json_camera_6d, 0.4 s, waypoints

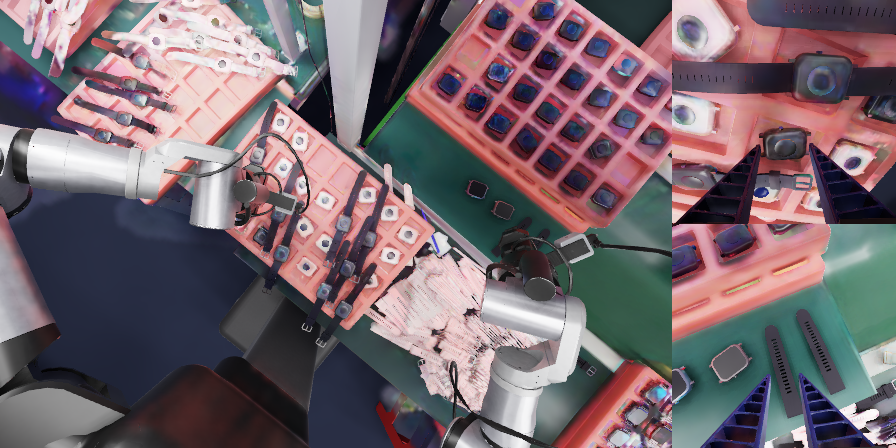R 410 42 665, 51 -33 79, 50 86 3, 30. L -194 -74 747, 1 -4 100, -32 95 4, 49. Camera 801, -1 4 -100
{"right": {"position": [0.410, 0.042, 0.665], "rotation": [0.697, -0.380, -0.608, 0.501, 0.865, 0.033], "gripper": 0.030}, "left": {"position": [-0.194, -0.074, 0.747], "rotation": [0.949, 0.317, 0.002, -0.317, 0.948, 0.041], "gripper": 0.049}}

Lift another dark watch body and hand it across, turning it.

{"right": {"position": [0.407, 0.044, 0.648], "rotation": [0.698, -0.379, -0.608, 0.501, 0.865, 0.037], "gripper": 0.032}, "left": {"position": [-0.193, -0.075, 0.751], "rotation": [0.948, 0.317, 0.001, -0.317, 0.947, 0.041], "gripper": 0.049}}
